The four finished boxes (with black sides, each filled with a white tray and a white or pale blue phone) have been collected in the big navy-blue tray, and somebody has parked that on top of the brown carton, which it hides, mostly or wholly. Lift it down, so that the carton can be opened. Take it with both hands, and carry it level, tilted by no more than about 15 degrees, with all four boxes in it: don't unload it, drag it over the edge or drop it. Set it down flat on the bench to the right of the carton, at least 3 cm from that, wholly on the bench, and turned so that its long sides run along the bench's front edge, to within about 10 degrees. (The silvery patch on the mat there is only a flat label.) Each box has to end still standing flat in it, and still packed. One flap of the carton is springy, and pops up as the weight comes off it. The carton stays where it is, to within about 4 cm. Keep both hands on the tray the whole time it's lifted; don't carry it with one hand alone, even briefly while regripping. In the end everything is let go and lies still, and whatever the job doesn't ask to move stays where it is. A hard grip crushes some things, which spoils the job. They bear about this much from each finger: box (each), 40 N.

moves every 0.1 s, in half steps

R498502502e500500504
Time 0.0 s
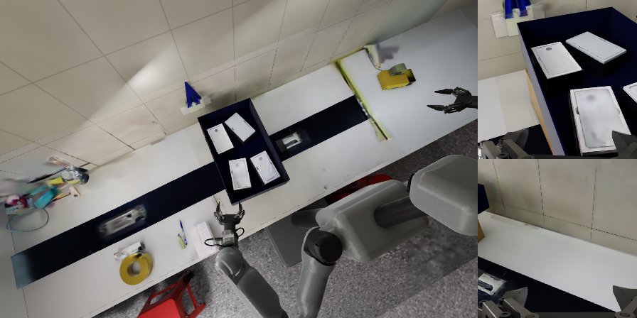C576 R713726374434559547559502581090e752707253 L483759263493558581600502507090e546727137

R489510513500496498500e503504516
R476522526502492498500e504506534
R458532539502486496500e505510552
R445542550502482494500e506512570
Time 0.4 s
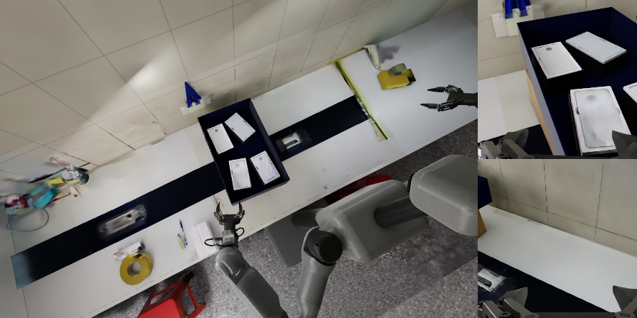C576 R708731380433560543554499584090e753708260 L483759263493558581600502507090e546727137

R428548559504476494500e503514586
R412556564503474492500e498516600
R394560569505470490500e491516613
R372562570507464488500e482512625
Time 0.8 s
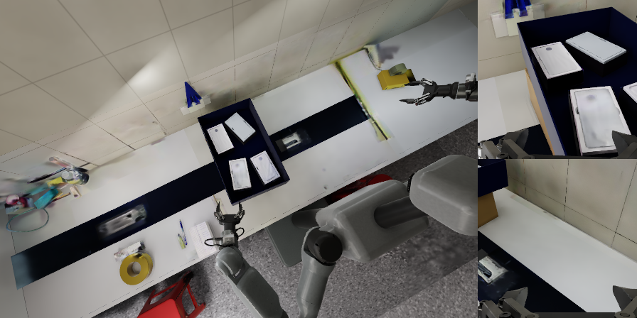C576 R691742393430564533537492593090e751711280 L483759263493558581600502507090e546727137

R356564569509462485500e470508634
R340562562511458483500e459506641
R325562553513454481500e443500644
R311558546517450481500e427492645
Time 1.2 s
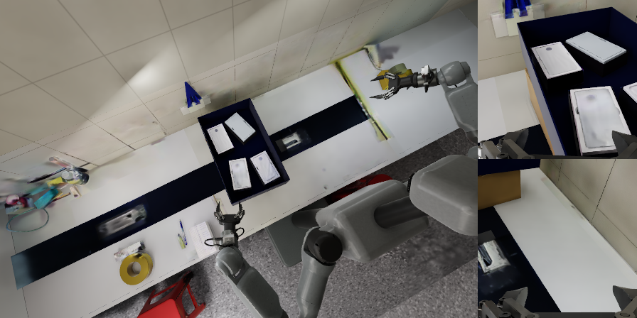C576 R660755406432571519507481598090e743711306 L483759263493558581600502507090e546727137

R302554532519448479500e413486642
R297552521521446477500e396480637
R292546507524442474500e382472628
R293544493528442474500e369464616
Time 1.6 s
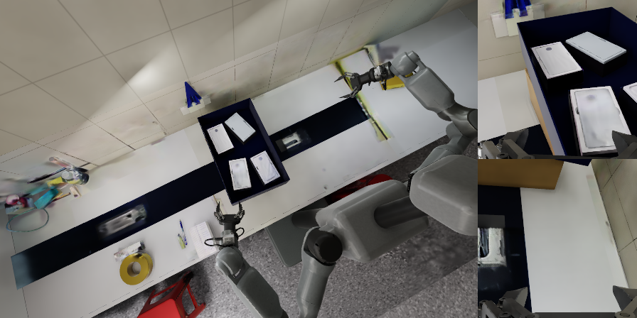C576 R622766411440580507466467588090e722707332 L483759263493558581600502507090e546727137

R296538479530440474500e360458601
R305536466530438474500e351452585
R313530458532438474500e342448570
R325528451534440472500e339446552
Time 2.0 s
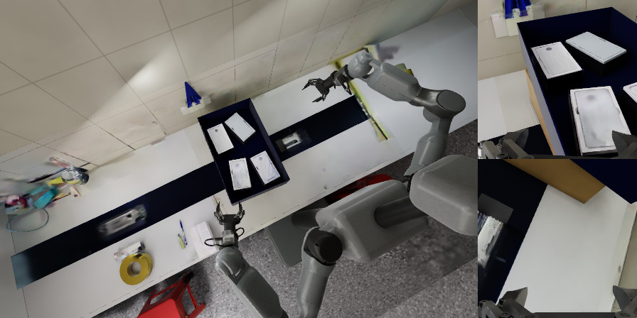C576 R584773406454589504428460556090e694698348 L483759263493558581600502507090e546727137

R336522444534440474500e340446534
R350520439534440474500e343446516
R366520440534444474500e346446500
R378516440532446474500e353450487
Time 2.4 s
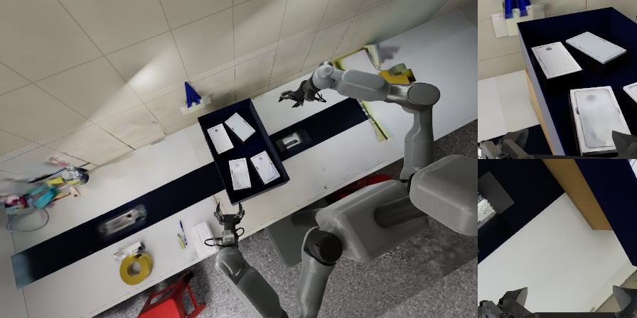C576 R556777395468594510407467513090e664688351 L483759263493558581600502507090e546727137

R392512443532448474500e362454477
R404510446531452476500e376458468
R417508449529456478500e389462461
R431506456527462480500e403468458
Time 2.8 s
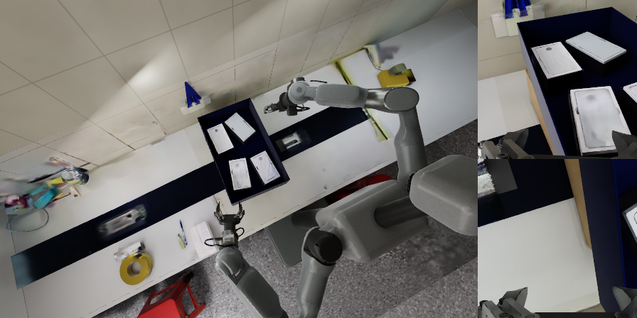C576 R537779384478595521404483476090e641681345 L483759263493558581600502507090e546727137

R441504462523466483500e417474459
R452502467519472485500e431480462
R462500476517478487500e446484467
R473500482513484491500e462488474
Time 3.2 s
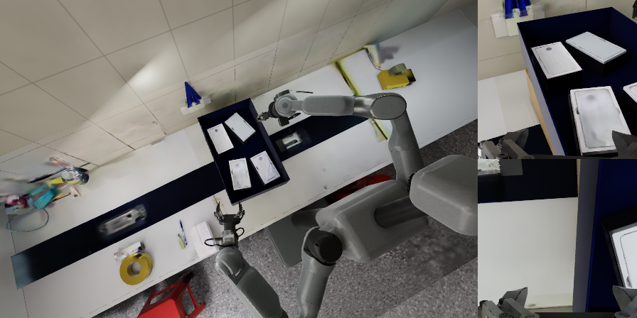C576 R529779378483594529409497458090e628677338 L483759263493558581600502507090e546727137

R485500489508490496500e479492485
R496498496e492496493
hold
hold
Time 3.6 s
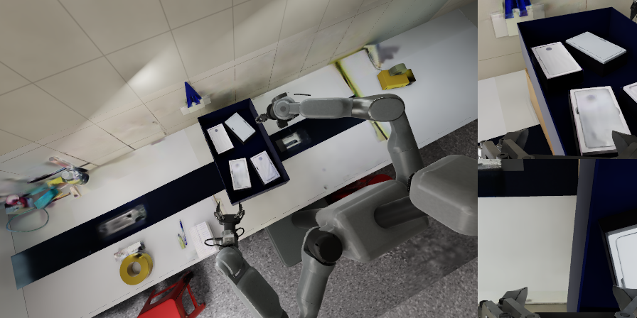C576 R527779377483594531411499455090e626676337 L483759263493558581600502507090e546728137

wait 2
L500500506e496502502
L505500524506502498500e484508507
L511498551512504493500e469518514
L517498575515506489500e453524523
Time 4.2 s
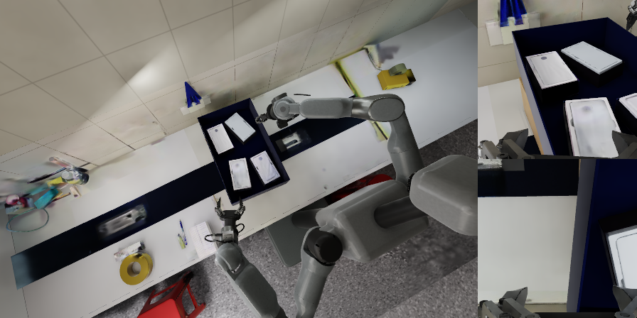C576 R527779377483594531411499455090e626676336 L484759268496555583600500506090e543729138

L524494595517508487500e440528532
L531494608517508485500e428528541
L537492618517508483500e421526549
L544494622515510481500e413520558
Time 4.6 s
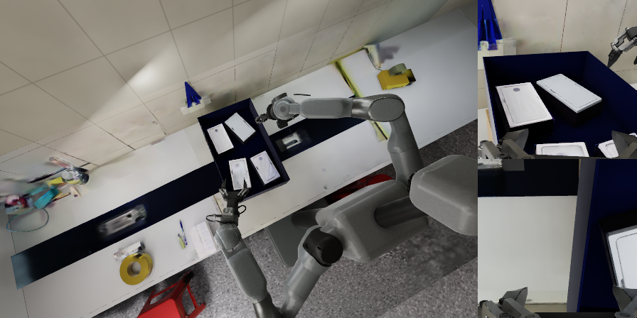C576 R527779377483594531411499455090e626676336 L490757290505544590599488500090e529735146

L548496621509510481500e410510566
L549500617503508484500e408496572
L549508607499506486500e412482574
L542518594491504489500e416466573
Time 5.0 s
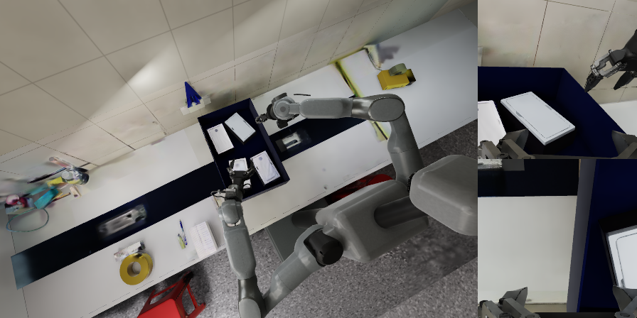C576 R527779377483594531411499455090e626676336 L500757314515539591597476494090e510734161

L531530578484500493500e423452575
L514538561480496499500e432438570
L497546540476490502500e444426562
L473550518472486506500e457416553
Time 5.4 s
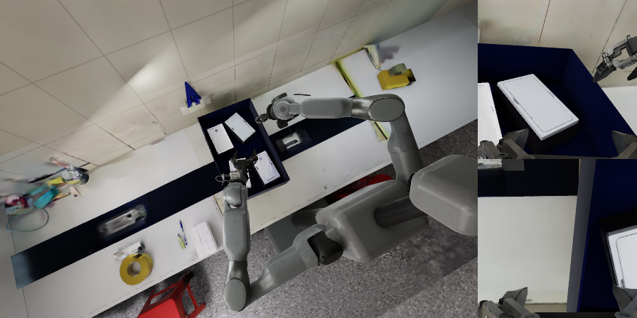C576 R527779377483594531411499455090e626676336 L502766328512553584596473504090e495719176

L452550499471482512500e469410546
L431548480471478514500e480410535
L420540465471476514500e490410527
L397532448471470518500e499410518
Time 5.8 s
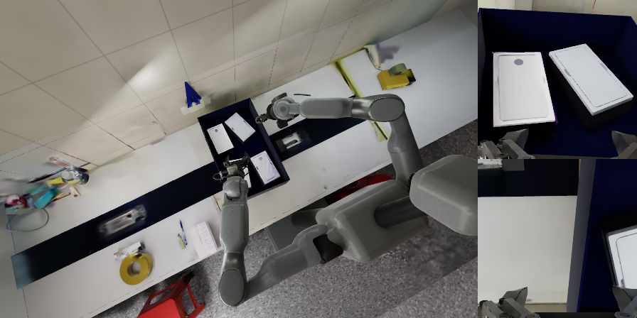C576 R527779377483594531411499455090e626676336 L488775324493570571596485524090e491702184

L400518442475472518500e507422510
L414512441481476513500e510436503
L425504447485480511500e512448501
L443500457489484509500e510462499
